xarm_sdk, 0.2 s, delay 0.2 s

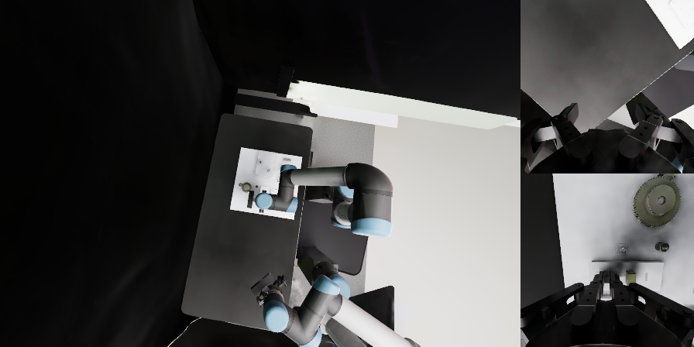R 419 -104 36, 0 0 -100, 2 -100 0, 9. L 326 253 293, -1 2 -100, -67 -74 -1, 85. Camera 434 -82 1293, 2 -14 -99, -99 -16 0
right.set_servo_cartesian([419.5, -104.4, 35.9, 179.8, 0.2, 1.1])
right.set_gripper_position(87)
left.set_servo_cartesian([326.1, 253.4, 292.6, -179.5, 1.3, -41.9])
left.set_gripper_position(849)

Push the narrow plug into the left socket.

right.set_servo_cartesian([419.8, -105.7, 45.5, 179.8, 0.2, 1.1])
right.set_gripper_position(296)
